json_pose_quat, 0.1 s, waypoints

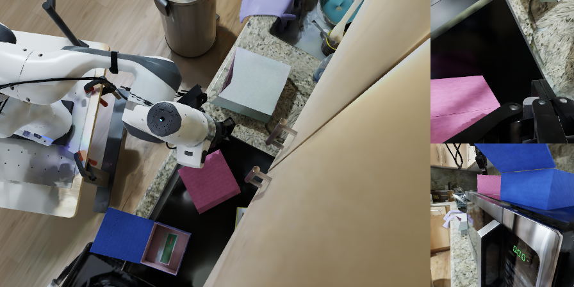R 641 -52 365, 37 10 -92, 69 63 35, 0. Camera 643 -263 1517, -2 17 -99, 99 14 0
{"arm": {"position": [0.641, -0.052, 0.365], "rotation": [0.148, 0.410, 0.891, 0.126], "gripper": 0.000}}

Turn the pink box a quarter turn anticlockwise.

{"arm": {"position": [0.585, -0.142, 0.388], "rotation": [0.133, 0.442, 0.883, 0.084]}}
